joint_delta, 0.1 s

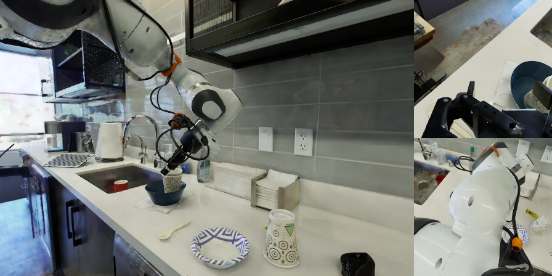R joints -3 17 2 -103 36 91 35, 521 146 183, -38 60 -70, 75 65 15, 83. Camera 107 -435 359, 73 67 -10, 68 -74 0

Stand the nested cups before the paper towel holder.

R493585500573565508566500
